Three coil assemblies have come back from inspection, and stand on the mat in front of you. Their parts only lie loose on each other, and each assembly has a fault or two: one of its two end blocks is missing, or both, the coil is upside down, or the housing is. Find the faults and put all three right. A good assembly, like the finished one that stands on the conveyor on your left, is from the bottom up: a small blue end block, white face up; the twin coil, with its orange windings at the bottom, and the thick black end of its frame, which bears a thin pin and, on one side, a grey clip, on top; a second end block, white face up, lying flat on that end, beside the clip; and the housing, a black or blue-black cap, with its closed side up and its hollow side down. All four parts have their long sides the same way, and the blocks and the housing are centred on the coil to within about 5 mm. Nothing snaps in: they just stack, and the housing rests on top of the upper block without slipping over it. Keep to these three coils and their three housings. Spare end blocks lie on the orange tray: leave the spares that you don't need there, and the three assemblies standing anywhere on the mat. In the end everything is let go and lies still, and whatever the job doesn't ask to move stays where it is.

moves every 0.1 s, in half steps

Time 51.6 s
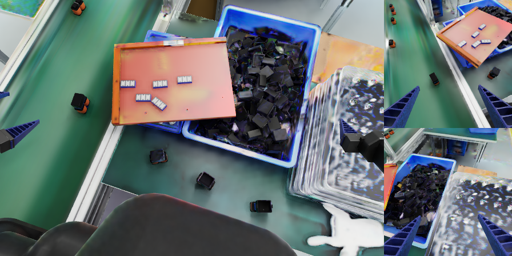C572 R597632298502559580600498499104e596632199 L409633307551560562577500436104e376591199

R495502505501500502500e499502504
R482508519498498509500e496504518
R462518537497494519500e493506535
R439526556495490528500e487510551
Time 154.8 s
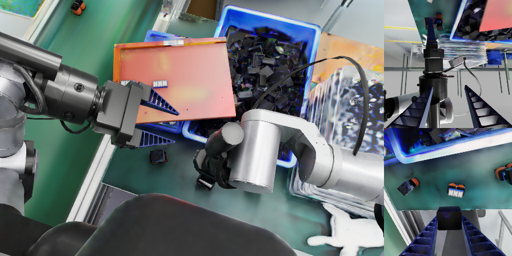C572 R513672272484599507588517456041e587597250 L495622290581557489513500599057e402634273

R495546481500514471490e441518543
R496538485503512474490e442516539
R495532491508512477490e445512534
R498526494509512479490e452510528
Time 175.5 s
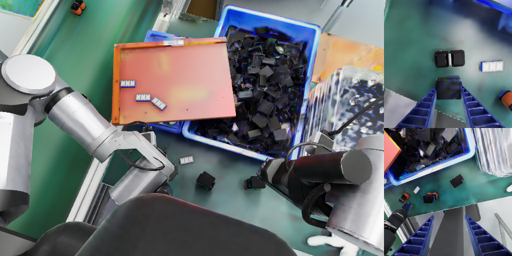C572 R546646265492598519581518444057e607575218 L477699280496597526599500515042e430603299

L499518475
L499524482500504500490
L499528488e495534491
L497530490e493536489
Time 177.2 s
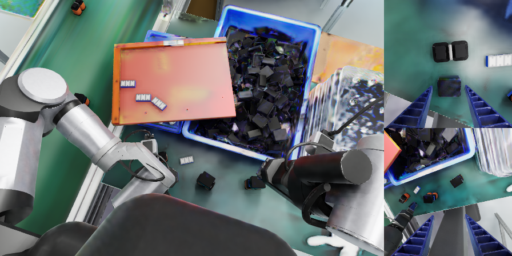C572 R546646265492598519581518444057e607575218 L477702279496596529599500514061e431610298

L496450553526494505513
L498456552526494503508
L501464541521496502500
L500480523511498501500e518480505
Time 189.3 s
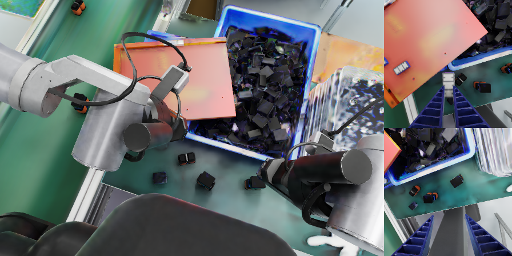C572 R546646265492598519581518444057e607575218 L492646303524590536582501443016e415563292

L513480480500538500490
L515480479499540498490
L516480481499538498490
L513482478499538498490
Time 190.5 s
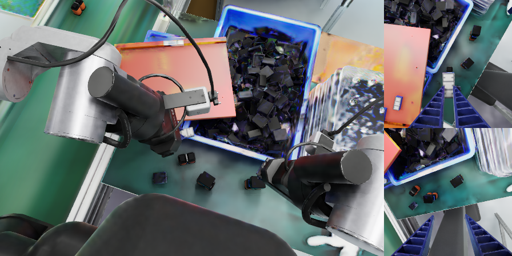C572 R546646265492598519581518444057e607575218 L498637292542590510522500402016e406563288

L504496501
hold
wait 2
L501504502e501504502
L499524511e502516508
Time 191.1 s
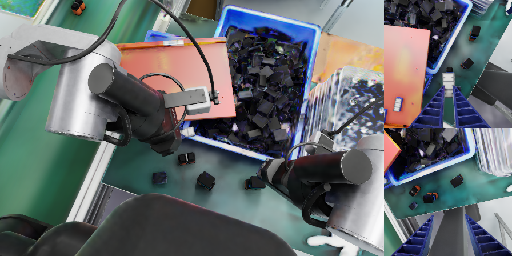C572 R546646265492598519581518444057e607575218 L498638292543590509521500402016e406565288

L496552518501500502490e505532517
L495578520501500504490e509550525
L492596517501500504490e509566526
L491608511e504578524
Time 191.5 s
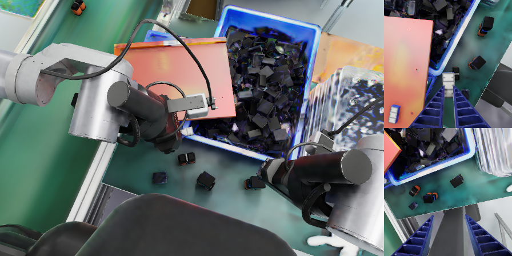C572 R546646265492598519581518444057e607575218 L497654297541590511521503402016e407575292

L489616499e503586518
L491616488e499592511
L492610477e497592503
L493596473496500499490e493584496
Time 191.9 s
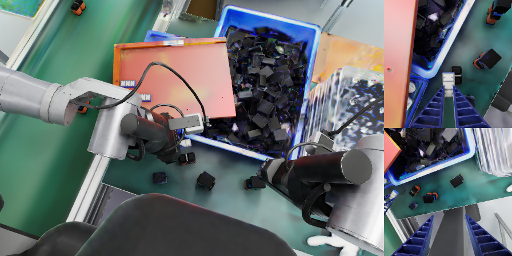C572 R546646265492598519581518444057e607575218 L496674296541590511521503402016e407591294

L492578471495500497490e489570489
L496558476e491554488
L497534482e494532491
L500514494e497512497
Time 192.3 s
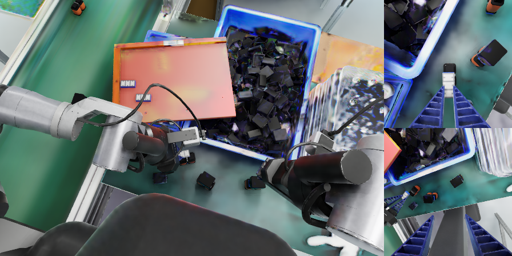C572 R546646265492598519581518444057e607575218 L495687291542590509520500402016e406602292

L500502500
hold
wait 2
L507508502
L515518500
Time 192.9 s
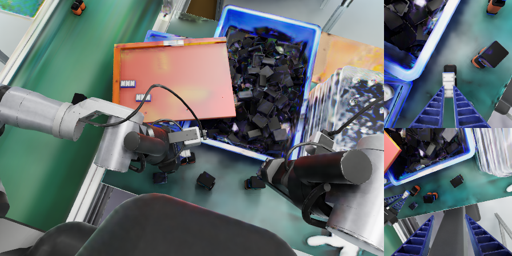C572 R546646265492598519581518444057e607575218 L496688291543590510520501402017e406603293

L516522498
L506524498
L500526500
L499522498
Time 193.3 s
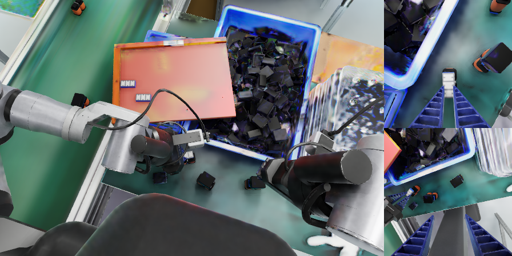C572 R546646265492598519581518444057e607575218 L498692291543590510521501402017e409607293

L499516498
L500514500
L499510498499502498520
L499504498499502498520
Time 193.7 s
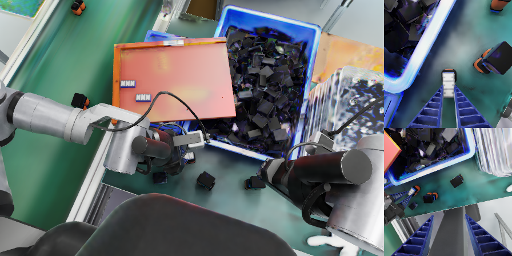C572 R546646265492598519581518444057e607575218 L498694291543590509520500402020e409608292

L498502499498500501515
hold
hold
hold
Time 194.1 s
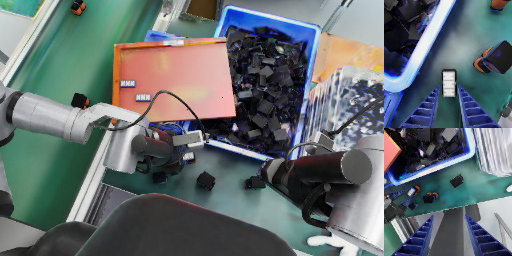C572 R546646265492598519581518444057e607575218 L498694291543590509520500402035e408608292

hold
L495490497499494502500
L490480494499488502500
L486472487496480501526
L479474483495472504526
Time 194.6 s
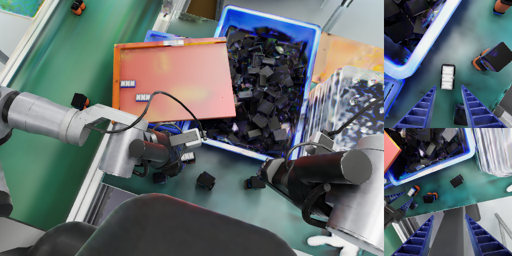C572 R546646265492598519581518444057e607575218 L496692290541591511529498404045e408607292

L479478483495474504515
L484480486497478503500
L492488494498488501500
L499494498
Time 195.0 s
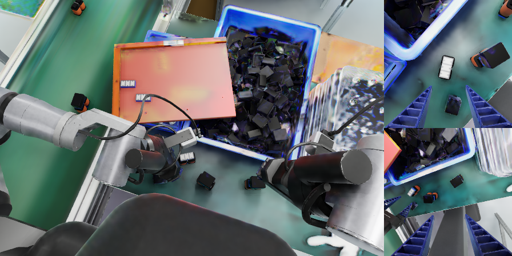C572 R546646265492598519581518444057e607575218 L492688287537592514544496410060e407607292

hold
hold
hold
L499500498500498500500e502502501
L497502497496492501500e504504501
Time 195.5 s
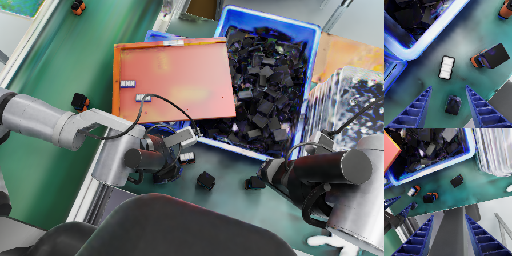C572 R546646265492598519581518444057e607575218 L492688287537592514544496410060e407606292

L492508494493482504500e507506502
L490510492491472505500e511510503
L487512491489468505500e511510503
L482516488488462508500e513512503
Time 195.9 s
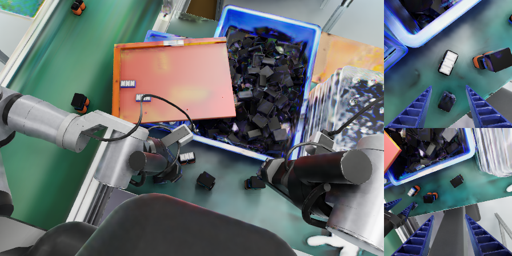C572 R546646265492598519581518444057e607575218 L491689286532594514559492420060e408608292

L479518485486456508500e515514502
L479518483486452508500e515514502
L477518483486450510500e518514504
L474518482487450512500e519516503
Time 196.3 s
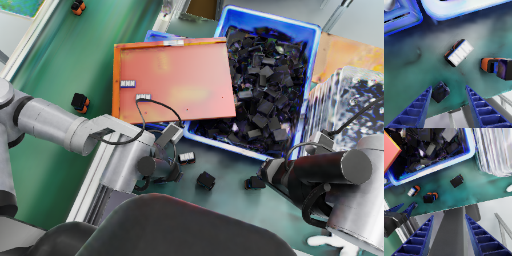C572 R546646265492598519581518444057e607575218 L486693282520597514586489451060e412611293

L475516484489450511500e517516502
L475514486491450511500e517516502
L475512486492452510500e517514502
L478510487497454511500e517514502
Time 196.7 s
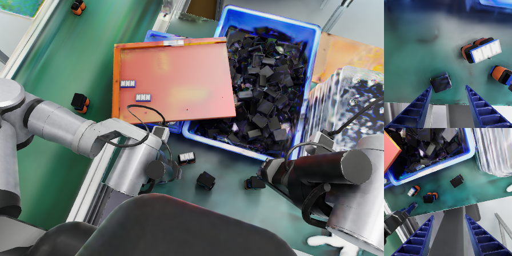C572 R546646265492598519581518444057e607575218 L481695279508599513599494486060e415614293

L480508487497458511500e517514502
L482506488498466509500e513510501
L485504492500472506500e508506500
L488504493499480504500e506506500
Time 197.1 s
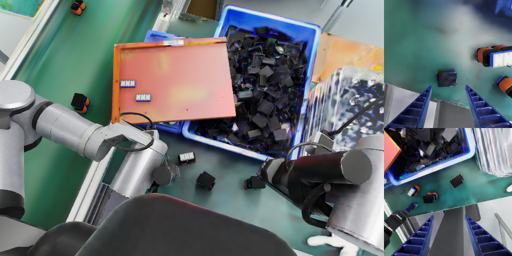C572 R546646265492598519581518444057e607575218 L478696277500599512600499509060e417616293

L493504496499488502500e504504499
L495502497e502502499
hold
hold
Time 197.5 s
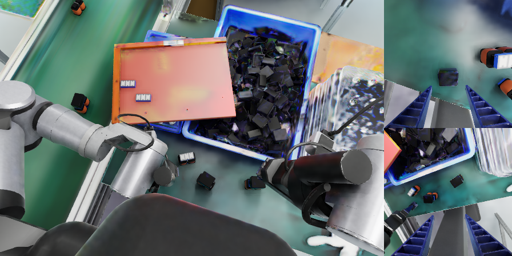C572 R546646265492598519581518444057e607575218 L477697277499599512599499513060e418616293

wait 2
L500512500501502502500
L500524500
L500532500500504500500
L500522500
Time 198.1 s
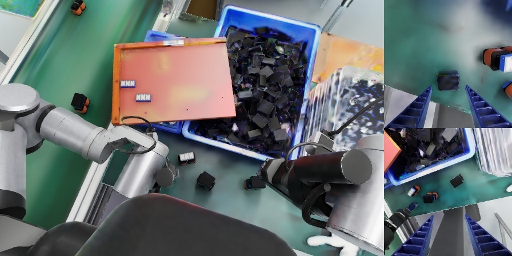C572 R546646265492598519581518444057e607575218 L477701277499599512599500511060e418618292

L500520500
L502524501
L499526498
L500522500
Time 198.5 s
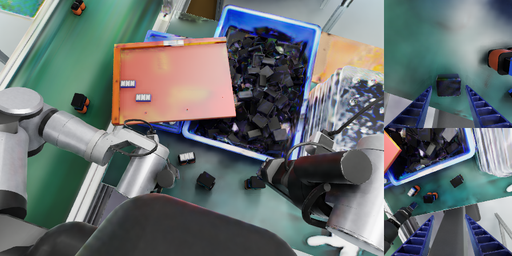C572 R546646265492598519581518444057e607575218 L477705277499599512599500511060e418620291

L500518500
L501510502500500500469
L500504500500500500469
L501502502500500500481
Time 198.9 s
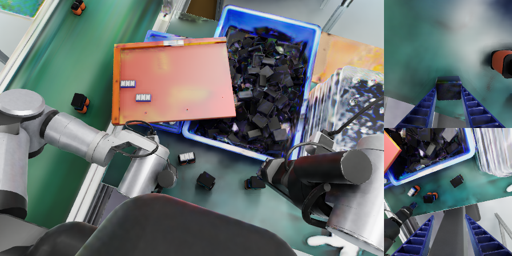C572 R546646265492598519581518444057e607575218 L477707277499599512599500511042e418621291

L500502500500500500489
L502502499500500500489
L502500499500500500489
L502476501
L505450505
L532426525501498498490
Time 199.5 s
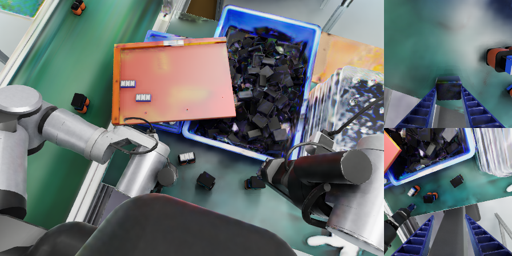C572 R546646265492598519581518444057e607575218 L478701277498599511599501511042e419618293

L554416537501494498490
L562426543503492497490
L557444542504492499490e550458524
L534472526e531470516
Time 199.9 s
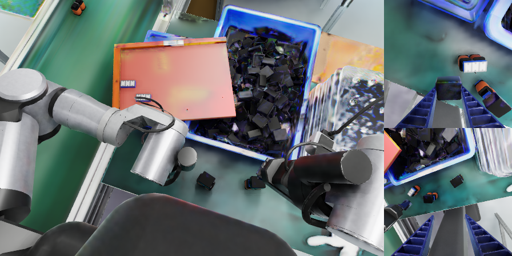C572 R546646265492598519581518444057e607575218 L488688284498599512599500516042e427611297

L514490515
hold
hold
hold
L510500506
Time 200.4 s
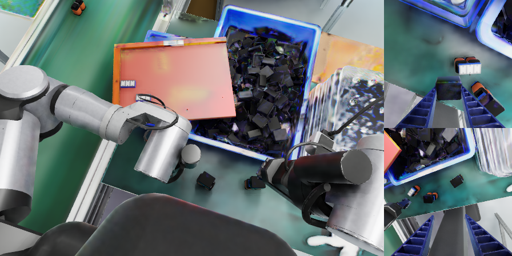C572 R546646265492598519581518444057e607575218 L489687285498599512599500516042e429610298

L520500513500496500490
L525498516
L528498517500496500490
L528498517e522484506
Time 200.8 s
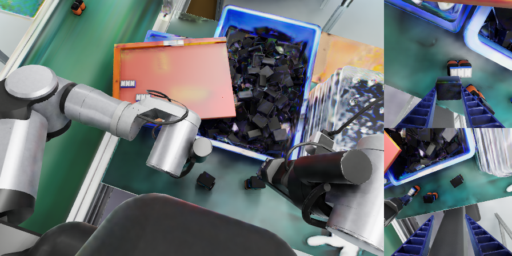C572 R546646265492598519581518444057e607575218 L494688287497599512598501518042e433610298

L516498512e514482507
L511508511502498499490
L513518509
L516522512500496500490
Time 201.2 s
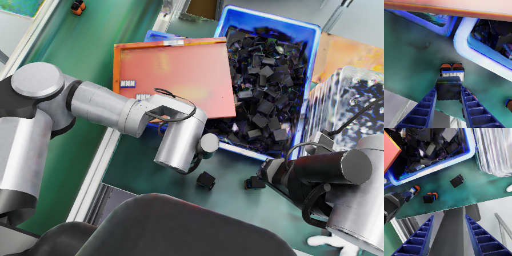C572 R546646265492598519581518444057e607575218 L497689289498599512598500519042e436609299

L513518511
L506514507
L501514502
L500510500500500500518
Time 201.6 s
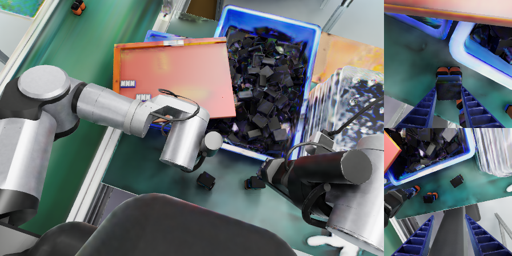C572 R546646265492598519581518444057e607575218 L498692290497599512598500521044e437610298

L500504500500500500518
L501500502500500500513
hold
hold
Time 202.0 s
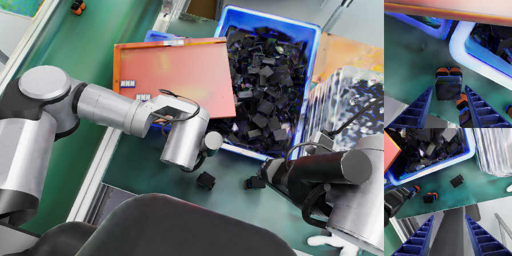C572 R546646265492598519581518444057e607575218 L498692291497599512598500521058e437610298

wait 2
L500478500
L500458500
L503426503
L502408501
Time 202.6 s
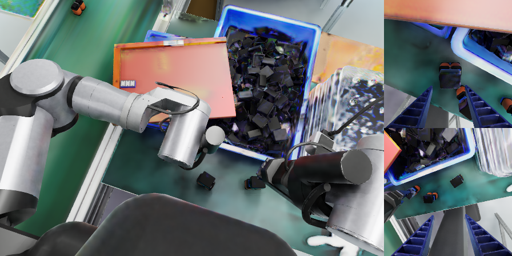C572 R546646265492598519581518444057e607575218 L498682290496599511598501521058e437605299

L505412503
L503428503e500436508
L501460502e500454506
L501486504
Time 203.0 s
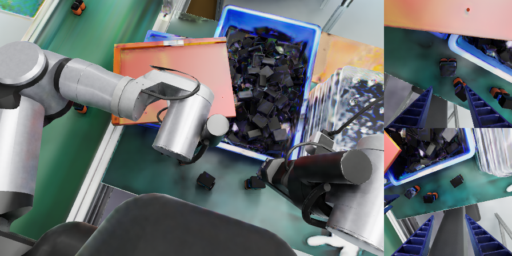C572 R546646265492598519581518444057e607575218 L499671291497599512598500521058e437596301

hold
hold
hold
hold
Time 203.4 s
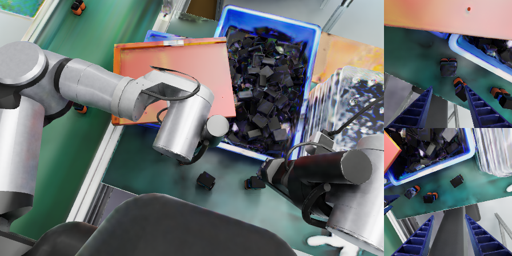C572 R546646265492598519581518444057e607575218 L498671291497599512598500521058e437596301

hold
hold
hold
hold
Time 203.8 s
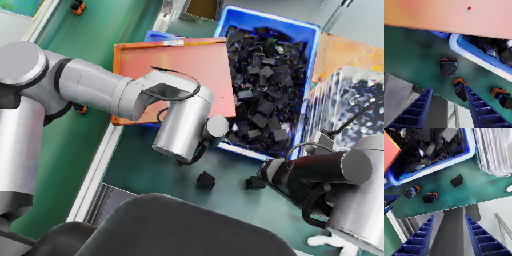C572 R546646265492598519581518444057e607575218 L498671290497599512598500521058e437596301

hold
hold
hold
hold
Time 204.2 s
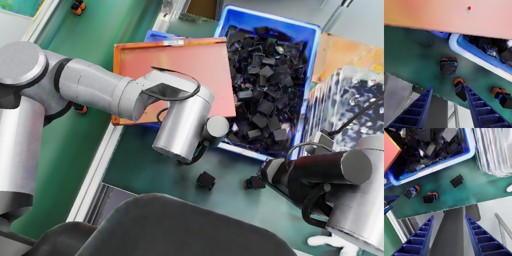C572 R546646265492598519581518444057e607575218 L498671290497599512598500521058e437596301

done
